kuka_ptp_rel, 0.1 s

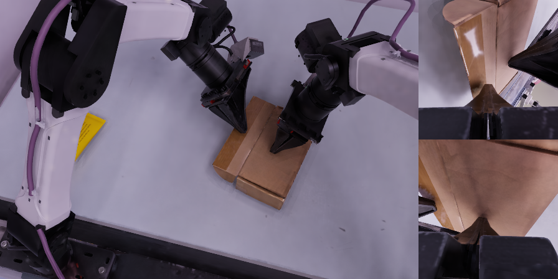R joints 34 116 86 -49 -16 48, 288 -21 63, 0 32 -95, -20 -93 -32, 0. L joints -20 124 86 -46 49 -9, 316 51 67, -18 -74 -65, -16 -63 76, 0. Camera -112 3 723, 49 13 -86, 25 -97 0

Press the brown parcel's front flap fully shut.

R: PTP_REL {A1 0.10, A2 0.04, A3 0.14, A4 -0.10, A5 0.27, A6 -0.08}
L: PTP_REL {A1 -0.56, A2 0.52, A3 -0.80, A4 2.33, A5 0.00, A6 -1.12}
